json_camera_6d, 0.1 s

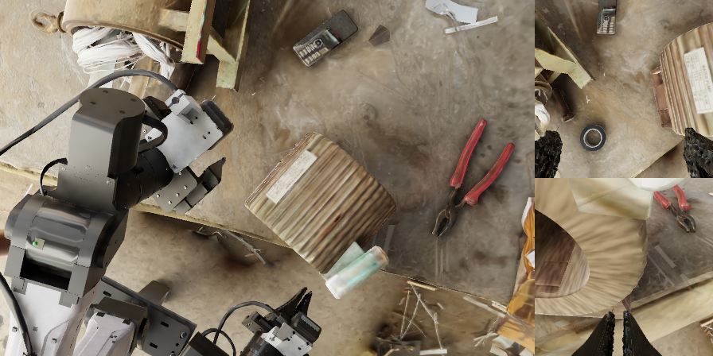R 57 186 863, 57 -70 43, 77 63 1, 9. L -87 -47 672, 44 -36 82, 64 77 -1, 79. Camera 967, 2 -3 -100
{"right": {"position": [0.057, 0.186, 0.863], "rotation": [0.279, -0.326, -0.903, 0.774, 0.633, 0.011], "gripper": 0.009}, "left": {"position": [-0.087, -0.047, 0.672], "rotation": [0.628, -0.535, -0.566, 0.644, 0.765, -0.009], "gripper": 0.079}}

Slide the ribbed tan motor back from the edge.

{"right": {"position": [0.056, 0.171, 0.851], "rotation": [0.202, -0.265, -0.943, 0.792, 0.611, -0.002], "gripper": 0.008}, "left": {"position": [-0.087, -0.047, 0.672], "rotation": [0.628, -0.534, -0.566, 0.643, 0.766, -0.009], "gripper": 0.079}}
